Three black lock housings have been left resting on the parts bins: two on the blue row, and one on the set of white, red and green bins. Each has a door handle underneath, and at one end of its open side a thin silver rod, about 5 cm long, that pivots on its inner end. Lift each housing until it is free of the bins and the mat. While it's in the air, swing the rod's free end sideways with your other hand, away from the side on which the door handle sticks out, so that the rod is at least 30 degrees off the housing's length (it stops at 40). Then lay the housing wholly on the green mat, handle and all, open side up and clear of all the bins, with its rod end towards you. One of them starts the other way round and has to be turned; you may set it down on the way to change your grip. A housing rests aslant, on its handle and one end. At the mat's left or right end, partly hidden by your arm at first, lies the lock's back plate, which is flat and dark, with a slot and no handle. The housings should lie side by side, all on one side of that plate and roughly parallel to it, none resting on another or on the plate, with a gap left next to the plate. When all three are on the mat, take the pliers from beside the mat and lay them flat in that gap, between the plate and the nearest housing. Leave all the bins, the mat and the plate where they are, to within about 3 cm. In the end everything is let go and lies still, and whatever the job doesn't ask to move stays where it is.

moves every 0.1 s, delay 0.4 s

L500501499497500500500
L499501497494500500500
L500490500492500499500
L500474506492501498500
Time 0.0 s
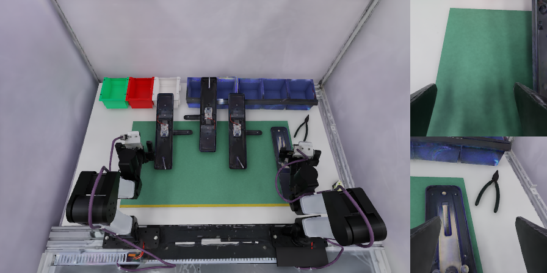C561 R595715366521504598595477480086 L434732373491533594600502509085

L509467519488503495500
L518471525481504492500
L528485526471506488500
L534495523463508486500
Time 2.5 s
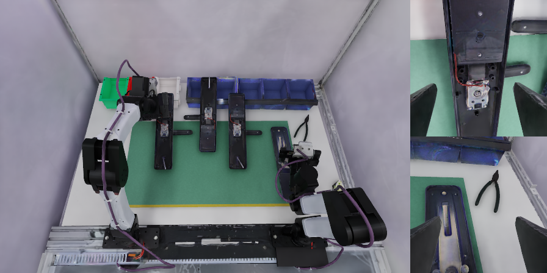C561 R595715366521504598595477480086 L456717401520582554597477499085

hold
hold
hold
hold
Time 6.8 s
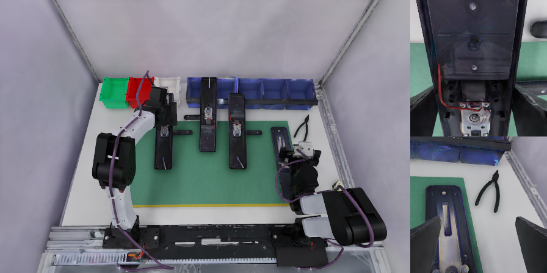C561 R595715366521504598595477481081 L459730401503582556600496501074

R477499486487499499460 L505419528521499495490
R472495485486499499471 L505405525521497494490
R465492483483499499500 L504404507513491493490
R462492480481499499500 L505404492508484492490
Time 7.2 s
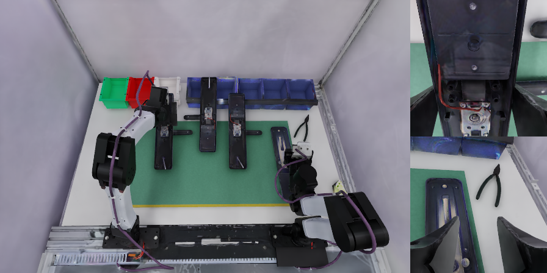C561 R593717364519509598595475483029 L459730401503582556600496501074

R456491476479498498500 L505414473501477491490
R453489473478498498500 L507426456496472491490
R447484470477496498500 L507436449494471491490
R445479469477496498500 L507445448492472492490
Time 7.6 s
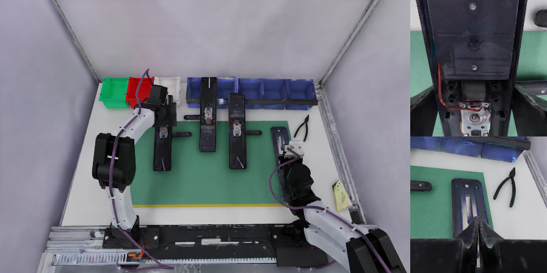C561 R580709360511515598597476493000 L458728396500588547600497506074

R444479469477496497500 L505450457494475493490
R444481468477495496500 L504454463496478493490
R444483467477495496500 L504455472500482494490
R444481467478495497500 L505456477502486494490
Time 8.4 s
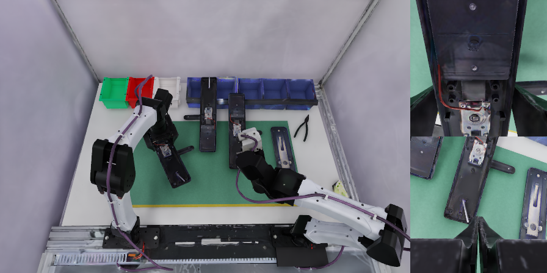C561 R532690345487552584594480526000 L460722367489599510588505547074

R438503467478490498500 L504464497508499495490
R442507468480490498500 L504464497508499495490
R454508473483492498500 L504464497508499495490
R462506476486494499500 L504466498508500496490
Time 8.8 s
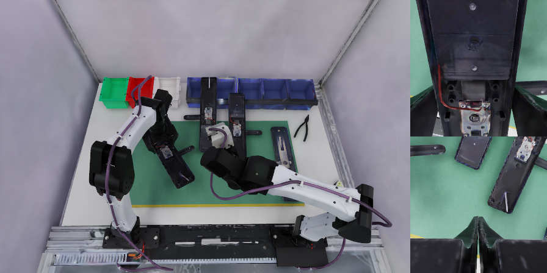C561 R511686338479565573591486538000 L461722366490599508586505551074

R475503482490496499500 L503470500508500496490
R483500487494497500500 L503477502507500497490
R493498491496499499500 L503486505505500498490
R498498494 L503494507504500499490
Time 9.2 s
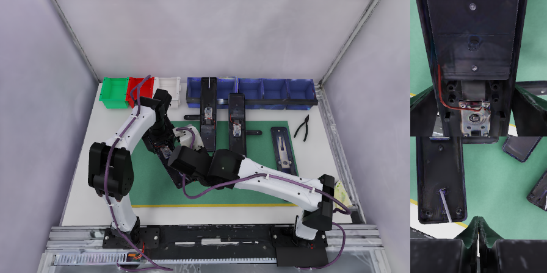C561 R491688331473577558587494549000 L461717364492599510586502551074

R500497495 L503499508
R501498495 L502502506
R501498495 L501503506
R501498496 L501503506
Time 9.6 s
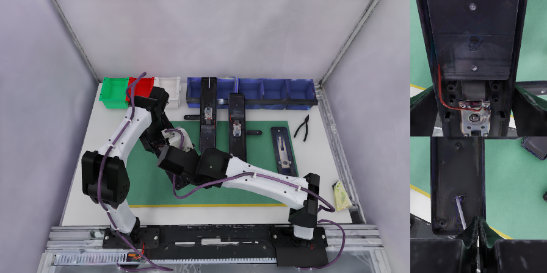C561 R487688329472579554586496551000 L461712363493599513586499551074

R501499496 L501503505
R501500498 L500503503
L500503502
L499503500
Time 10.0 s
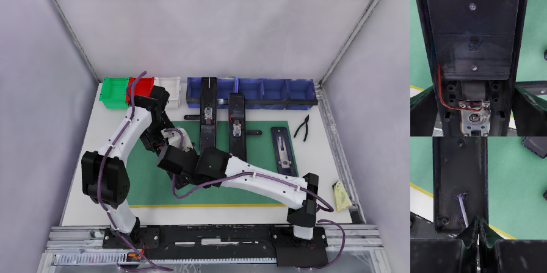C561 R488688329472580554586496551000 L461712364494599514586498551074

L499503500
L499503499
R497501503501499501500 L499503499
R495504506502499502500 L499503499
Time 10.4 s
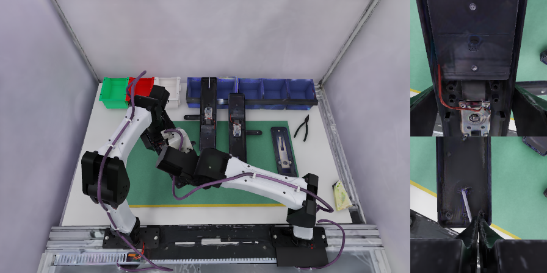C561 R488688328473580553586496551000 L462712365494599516586497551074

R496512508502499502500 L499502499
R496520510503498502500 L499502499
R501526506502499501500 L499502499
R503522502502499502500 L499502499
R496506494503500504500 L499502499
R492495489503500504500 L500502499
R487492484502500503500 L501501498
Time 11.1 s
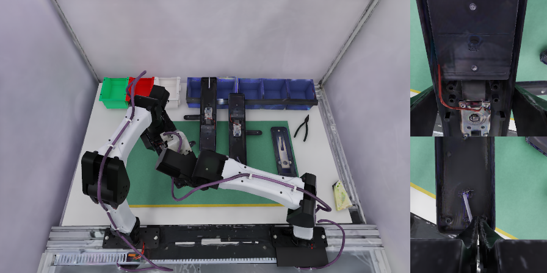C561 R488697328475581553586493551000 L462712365494599516586497551074

R482492481502500502500 L501501498
R480496483 L501501498
R481502486 L501501498
R491498494502502497500
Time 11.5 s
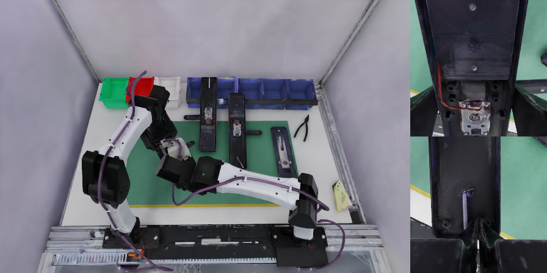C561 R485698324472580553585495552000 L461712365493598516586498551074

R497489500501502497500
R500482504
R502478507501501500500
R506483507501501500500
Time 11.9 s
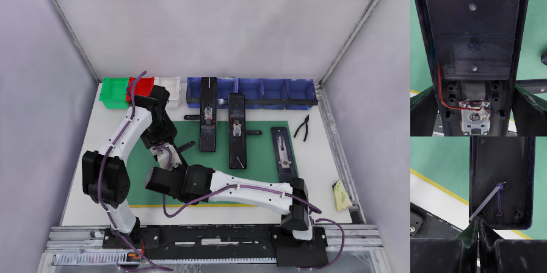C561 R479697320472580553585494553000 L461712365493598516586498550074

R506489507
R506496506 L498500499
R505499505
R505501505
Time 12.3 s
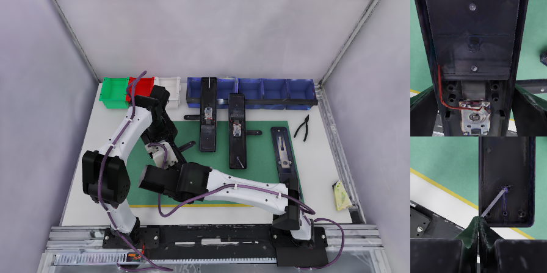C561 R477690320470579554585496553000 L462713365494599515585497552074

R504502505
R503501505
R503501505
R503501505
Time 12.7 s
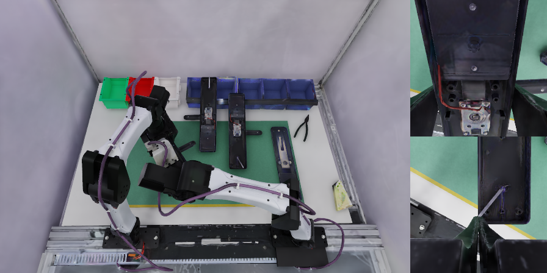C561 R478689320471579554585496553000 L462713364494599515585497552074

R502500505
R502500503
R501500502
hold
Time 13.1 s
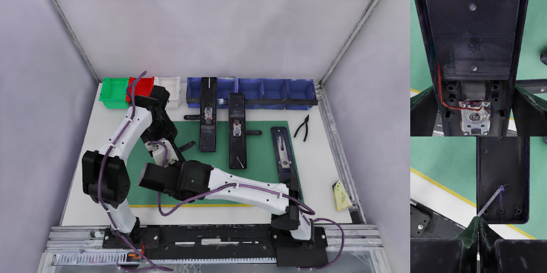C561 R478689320471579554585495552000 L462713364494599515585497552074

hold
R501494498501499500540 L497501502500503500490
R501489497501499500540 L495502504500506500490
R503486511502502504540 L488506507500511500490
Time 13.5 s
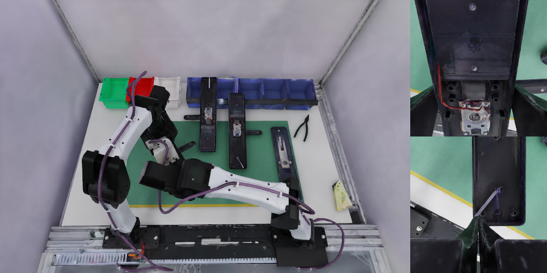C561 R478689321472579554585495552000 L462713364494599515586498551074

R505485527503504507540 L482509511500515499490
R513498550504507509540 L470514518500521499490
R519504569505510512531 L463519522500525498490
R522504577506511515508 L456523525500530498490
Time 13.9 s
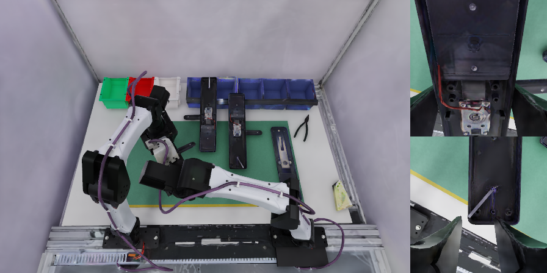C561 R478687321471579554585495552041 L461713364494599515588498547074

R518500578507510519500 L453525527500533498490
R512500575508509520500 L457526526500531498490
R511503573508508519500 L463527525500527497490
R510504573508508518500 L478527521501519497490
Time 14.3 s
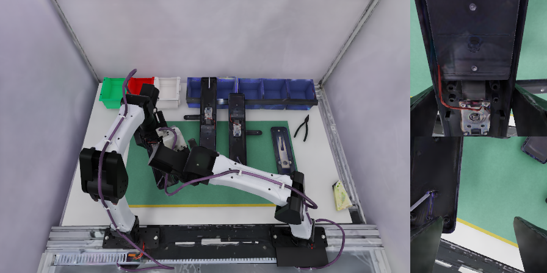C561 R489695343479578559591494540084 L448718370497599513596499528074

R511504574508508518500 L490526517501512496490
R512506575508508517500 L500522512501506497490
R512513576507508515500 L503521506500503496490
R513523576506508513500 L505517500498501497490
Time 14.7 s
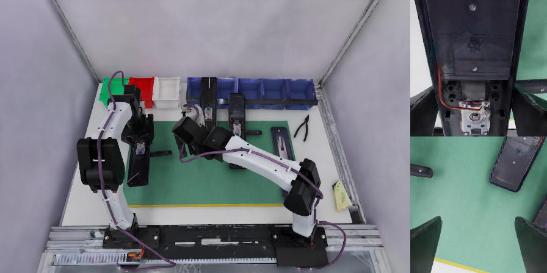C561 R496701364481574564596500528084 L436728373500600509600499508074

R514529574505508512500 L504515496497501497490
R511524570506507512500 L504511493496501498490
R508514567507507513500 L504508492496500498490
R498505557508504512500 L503507492497500498490
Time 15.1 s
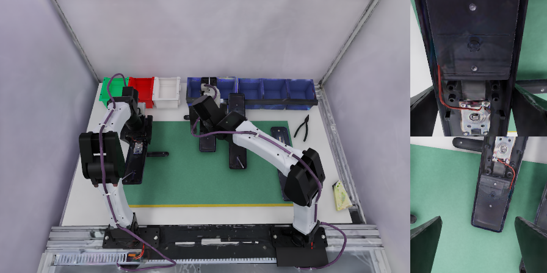C561 R505705388482568571598510515084 L434733377502599511600498503074

R490502546509503511500 L503507492497500498490
R483501528507500509500 L503507492497500498490
R480502514505499507500 L503507492497500498490
R481497507505498507500 L502507492497500499490
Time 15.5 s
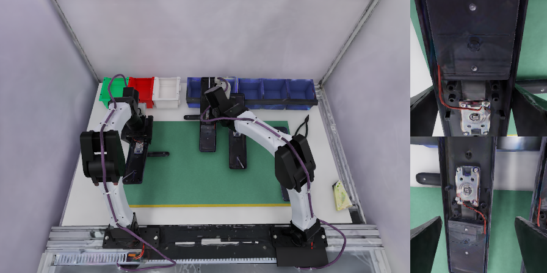C561 R514718409488567573599514503084 L435734378502599511600498503074

R482491506505498507500 L501505493497500500490
R483487505505498507500 L500504494
R484488504505498506500 L499504494
R484489503504498506500 L499504494
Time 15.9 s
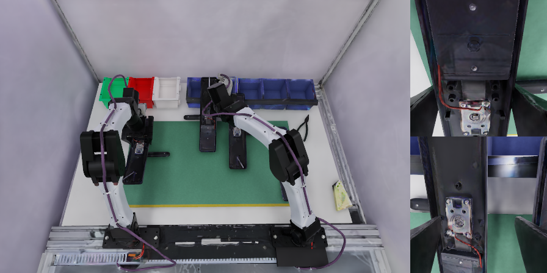C561 R514722413489566574599515502084 L435735377504599510600496503074

R484489503504498506500 L499504494
R485490503504498506500 L499504494
R489491502503499505500 L499504494
R494494502502500504500 L499504495
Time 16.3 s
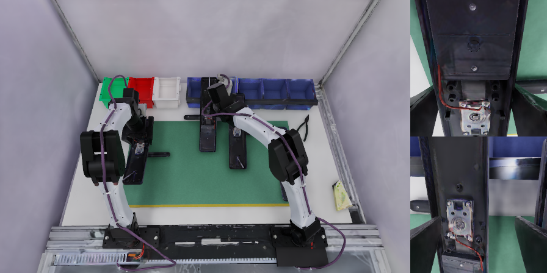C561 R513721413488565575599516502084 L435735377504599510600496503074

R498496502 L499504496
R501498501 L499504496
R502499500 L499504496
R502499500 L499504496
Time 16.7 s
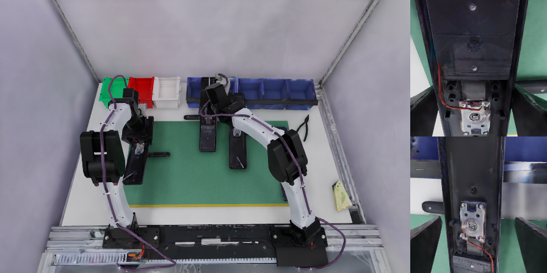C561 R509719414483562576598521504084 L435735377504599510600496503074

R502499500 L499504496
R502499500 L500504496
R502499500 L500504496
R502499500 L500504496
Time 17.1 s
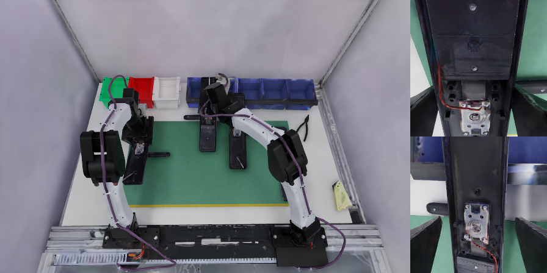C561 R509719414483562577598522504084 L435735377504599511600496503074

L499504496
R502499500 L499504496
R502499500 L499504496
L499504496
L499504496
L499504496
L500498498499500500490
L500492500501500500490
L500482502503500500490
L501471504505500499490
L501459503508500499490
L501447501511500499490
L501451495513499500490
L501456491516499500490
L500470495514499500490
L500485503511499499490
L500493513508499499490
L500497519508500500490
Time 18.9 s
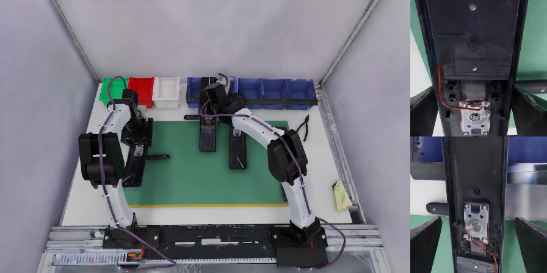C561 R509719414483562576598522504084 L435732371504599509600496503074

L500497518507500500490
L500501515505500500490
L500502511503500500490
L500501510502500500490
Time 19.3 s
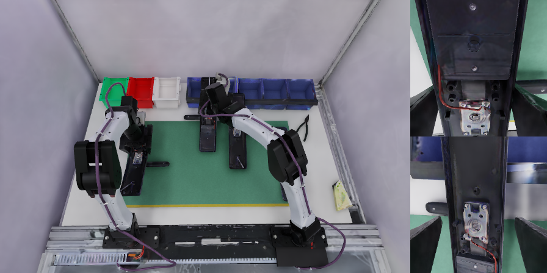C561 R509720414483562576598521504084 L436733366504600508600496503074

L500500509
L500499509
L500499509
L500499509
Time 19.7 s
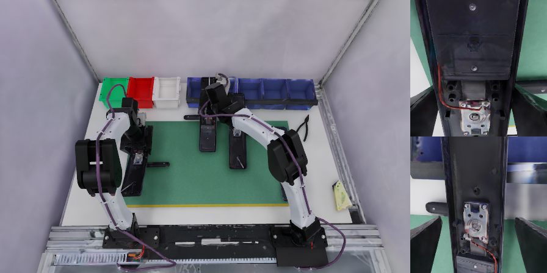C561 R509720414483562576598521504084 L436735366503600508600496503074

L500499509
L500499509
L500499509
L500499509
L500499509
L500499509
L500499509503500500490
L500499509504500500490
L500499509504500500490
L500499508504500500490
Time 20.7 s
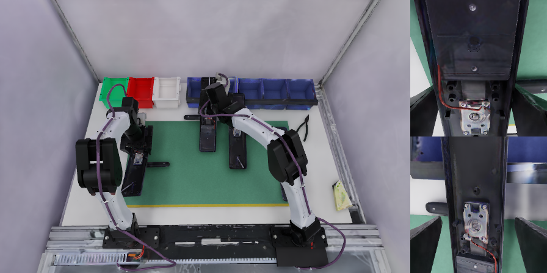C561 R509719414483562576598521504084 L436735366503600506600496503074

L500499508504500500490
L500499508504499500490
L500499508504500500490
L500499508504500500490
L500499508504500500490
L500499508504500500490
L500499508504500500490
L500499508504500500490
R499499498 L500499508504499500514
R499498496501500500500 L500499507504500500512
R498498491502500499500 L500496507503500500511
R498498487 L500493492496500499500
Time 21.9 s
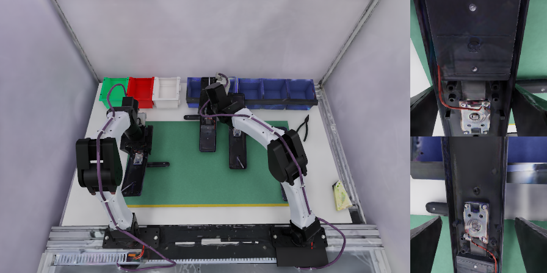C561 R509719414483562576598521504084 L436735366504600506600496503074

R496503482502500499500 L500485480490500499500
R493508480502499499500 L500479477487500499500
R493513483 L500467476486501499500
R494515486 L500460475485503499500
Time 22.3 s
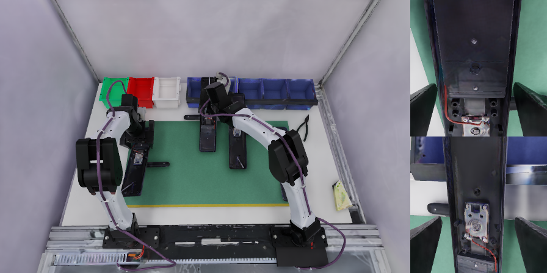C561 R510717413484561577598521503084 L435734374503598519600496503085

R496517492 L507461464486514498500
R497518494 L514466452488526497500
R497521496 L523471438489538496500
R497525496 L528466433492546496500
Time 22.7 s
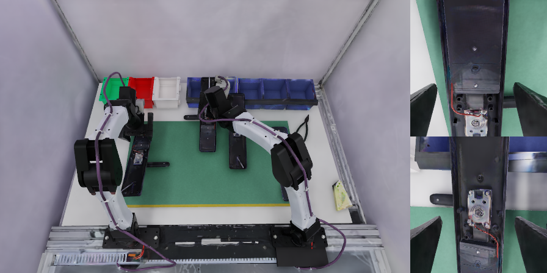C561 R509717408484560578598520505084 L435722381503597526600497502085

R496528496 L532465430494550495500
R495530496 L532469429494552495500
R493531496500500499500 L530476428493552496500
R491533495 L530480428492552496500
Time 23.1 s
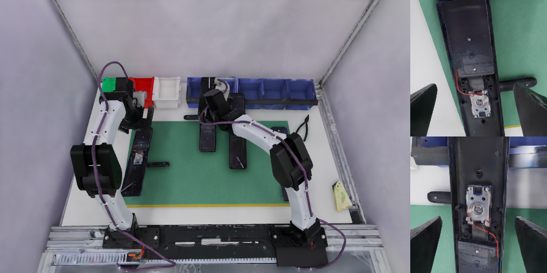C561 R509719408484559579598520505084 L440710377511595530596497472085

R494541494497503492500 L530481428492553497500
R498549493496505485500 L529480429493553496500
R499551494495506481500 L527480432493549497500
R500549494494506479500 L524478436494546496500
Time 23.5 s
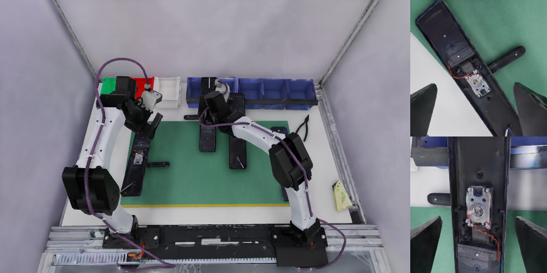C561 R508720408483557581598521505084 L448699370524591533577502436085

R503540494494505482500 L521479443494539497500
R504534493495503487500 L517483446493533497500
R504533492495501491500 L511490451490525498500
R503532492495500492500 L507496455488518499500
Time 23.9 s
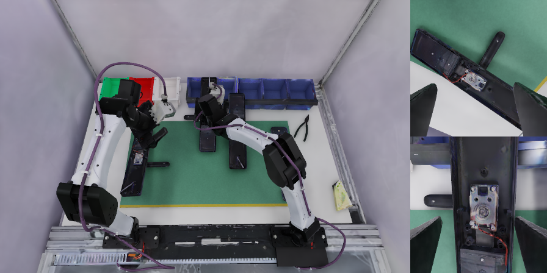C561 R506724409493557582599512500084 L456691361538589525541508409085

R503533492495499493500 L503500459487512499500
R503533492494499493500 L502503461486508499500
R502531493495499494500 L501505462485505500500
R502524494496499495500 L500505463485504500500
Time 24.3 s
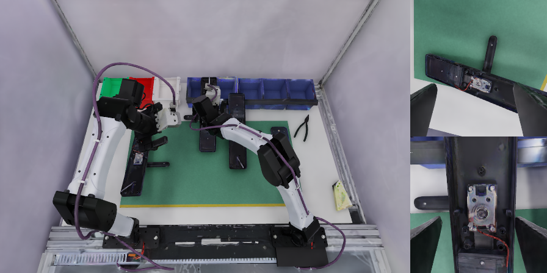C561 R506725409498557582600506497084 L461685357544587520516515402085

R502513496498500497500 L500504464485503500500
R502503498 L499504464485503500500
R502499499 L499504466486503500500
L499504470488502500500
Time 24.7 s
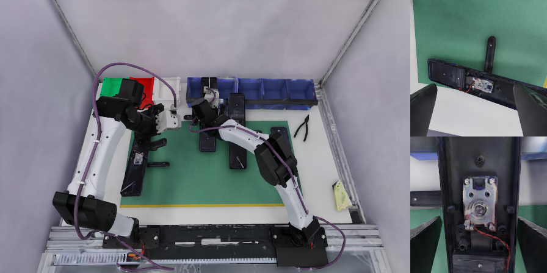C561 R506732407501561579600502498084 L462684356545587519513515402085

L498503475490501501500
R500498500 L497503479491500501500
R499496501 L497504484492500501500
R499496501 L497504489494500501500
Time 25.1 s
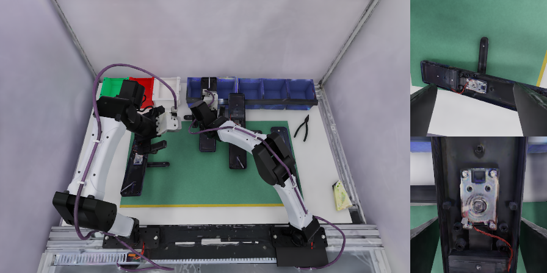C561 R507734407502561579600500498084 L462685352546588513511509401085

R499496501 L498504494496500501500
R499496501 L498503498
R499496501 L499502501
R499496501 L499502502
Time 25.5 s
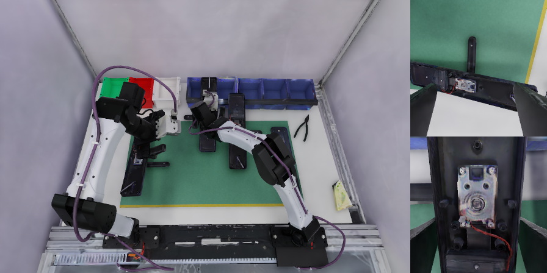C561 R507734407502561579600500498084 L462685348546588507510503401085

R499496501 L499502502
R499496501 L500502502
R499496501 L500502502
R499496501 L500502502
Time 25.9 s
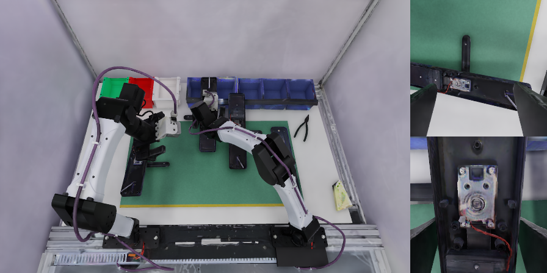C561 R507734407502561579600500498084 L462685347546589506510502401085

R499496501 L500502502
R499496501 L500502502
R499497501 L500502502
R499497501 L500502502
R499497501
R499497501
R499497501
R499497501
R499497501
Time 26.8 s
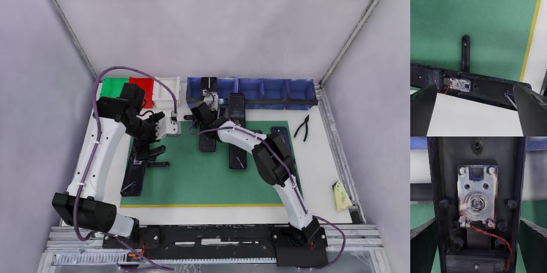C561 R507734407502561579600500498084 L462685347546589506510502400085

R499497501
R499497501
R499497501500500501460
R499497501500500501460
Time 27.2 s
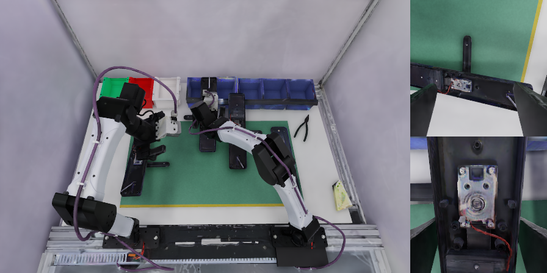C561 R507734407502561579600500498084 L462685348546588507510502401085

R499497501500499501460
R500497501500500500460
R500497501500500500460
R500497501500500500460
R500497501
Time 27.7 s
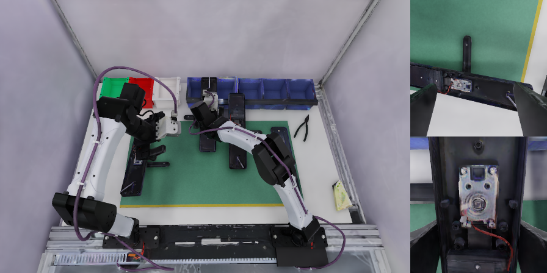C561 R507734406502561579600500498075 L462685348546589506510502400085

R500497501
R500497501
R500497501
R499497502
R500497502
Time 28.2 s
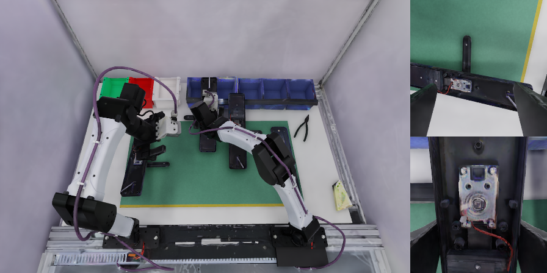C561 R507734406502562579600500498075 L462685348546589506510502400085

R499497502
R499497502
R495475510508501505490 L499499500500500500460
R491454519514502509490 L499499500500500500460
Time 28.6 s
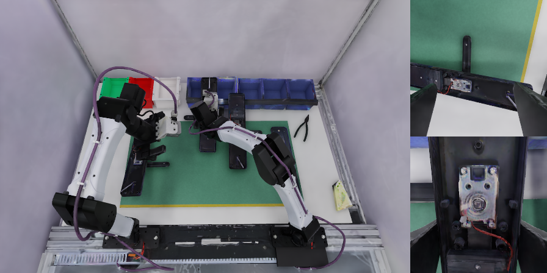C561 R507734406502562578600500498075 L462685348546589506510502400085

R490428523519503512490 L499499500500500500460
R488403528524504516490 L500499499500500500460
R489386526525504516490 L500500499500500500460
R491369525525505517490 L500500499500500500474
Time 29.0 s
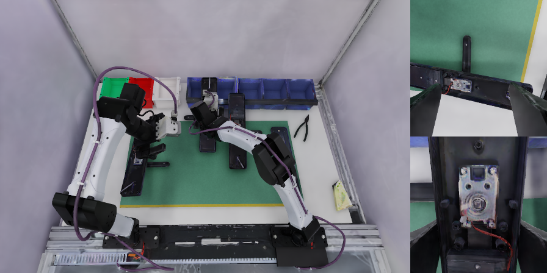C561 R507734406502562578600500498075 L462685348546589506510502400047

R490351523526503518490
R490337520526502519490
R488342506526491518490
R486356491525481517490
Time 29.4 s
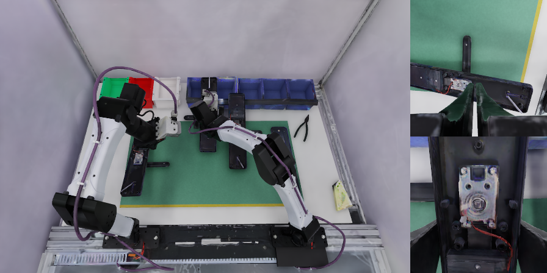C561 R507732406502563578600498498075 L462685348546589506510502400000

R487392469521469513490
R487428455517460509490
R485460448514455506490
R481477446511451505490
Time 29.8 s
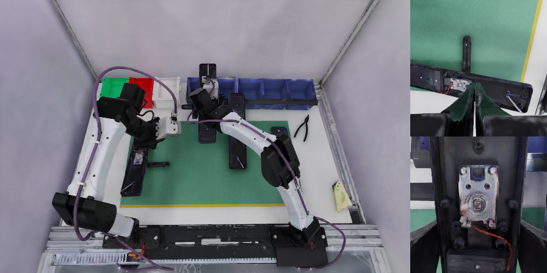C561 R506706405492558581600503508075 L462686348546589506510502400000

R479481446511450506490
R477476447511449509490
R476469448513450512490
R476466449513450515490
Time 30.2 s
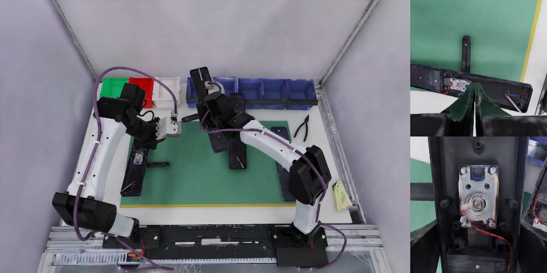C561 R510708385470565570591499540075 L462686347546589506510502400000

R477468452511454515490
R478476453509456514490
R479482458506462513490
R483488459504466512490
